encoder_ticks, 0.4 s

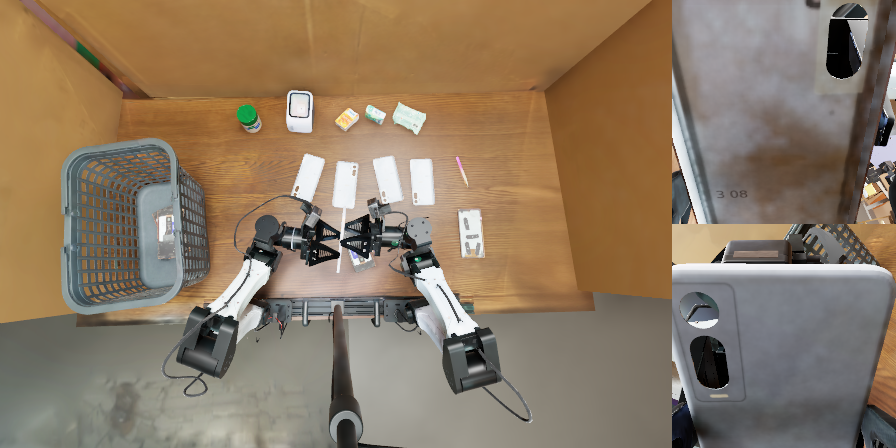R joints 15 71 26 35 -71 46, 227 -22 252, 7 100 -4, 58 -7 -81, 81. L joints -19 78 27 43 78 -47, 202 4 240, -13 -99 -2, -60 6 80, 95. Camera 141 1 1019, 15 0 -99, 0 -100 0
2221,2851,2346,2451,1242,2569,81,1837,2934,2354,2542,2936,1515,95

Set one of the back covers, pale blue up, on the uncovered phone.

2220,2844,2352,2446,1241,2569,77,1854,2906,2345,2499,2932,1534,95
